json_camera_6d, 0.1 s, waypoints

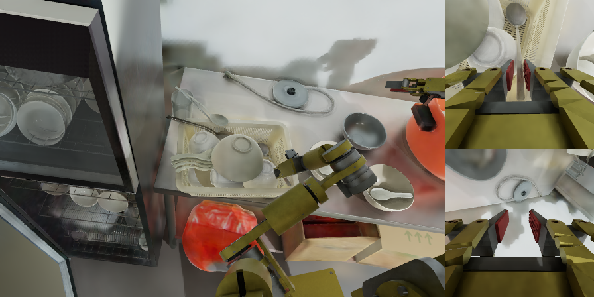R 561 -203 1030, -62 -19 76, -75 -15 -65, 35. L 190 77 999, -15 21 97, 95 -23 20, 16. Camera 939, 10 -56 -82
{"right": {"position": [0.561, -0.203, 1.030], "rotation": [-0.233, 0.971, 0.051, -0.747, -0.145, -0.648], "gripper": 0.035}, "left": {"position": [0.190, 0.077, 0.999], "rotation": [-0.260, -0.951, 0.165, 0.954, -0.227, 0.198], "gripper": 0.016}}

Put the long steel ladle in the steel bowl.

{"right": {"position": [0.561, -0.204, 1.030], "rotation": [-0.238, 0.970, 0.049, -0.745, -0.150, -0.650], "gripper": 0.035}, "left": {"position": [0.191, 0.077, 1.001], "rotation": [-0.263, -0.952, 0.156, 0.954, -0.232, 0.192], "gripper": 0.016}}
